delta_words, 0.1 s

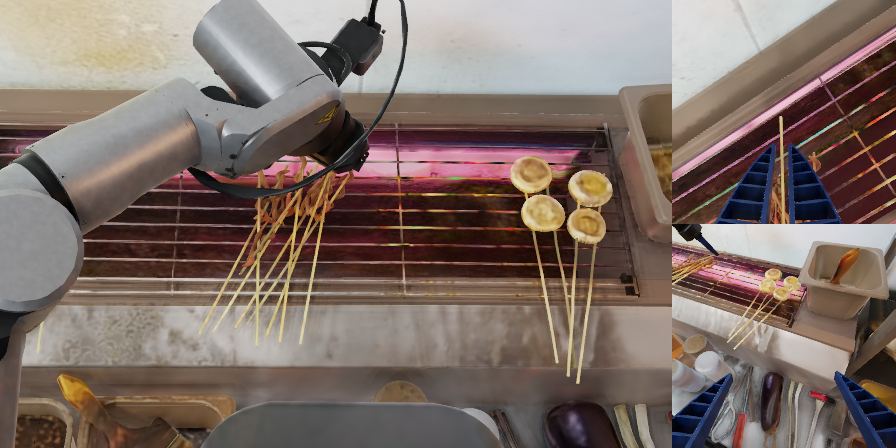R 405 753 229, -33 59 74, 91 1 40, 102. L 23 842 544, 21 91 35, 86 0 -51, 12. Camera 1043, 3 88 47, 100 -4 0

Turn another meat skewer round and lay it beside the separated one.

L left 1 down 5 tipaway 0 close 2
